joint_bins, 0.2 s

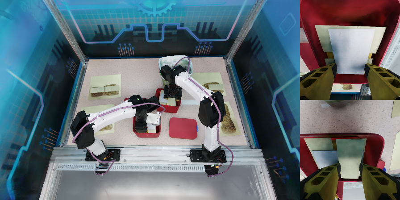R joints 33 114 101 -78 0 43, 316 -105 124, -1 0 -100, -17 -98 1, 41. L joints -57 92 74 -72 0 33, 154 66 122, 0 0 -100, -100 0 0, 63. Camera -155 -9 975, 48 4 -88, 1 -100 -4

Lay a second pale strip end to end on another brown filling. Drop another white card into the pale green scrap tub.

126 114 127 128 128 128 85 129 107 130 128 129 128 143
